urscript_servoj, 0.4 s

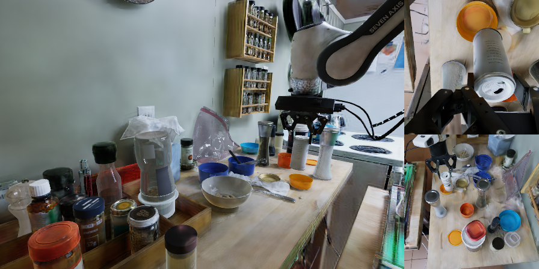R joints -23 -37 41 -168 6 139 89, 324 3 159, 6 -33 -94, 99 14 2, 50. Camera 97 734 314, 67 -71 -21, -73 -69 2
servoj([-0.3987, -0.6493, 0.7161, -2.9372, 0.1015, 2.4186, 1.5532])
rq_move(109)

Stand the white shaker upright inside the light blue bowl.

servoj([-0.4047, -0.6685, 0.4217, -2.7286, -0.0368, 2.3089, 1.0086])
rq_move(224)
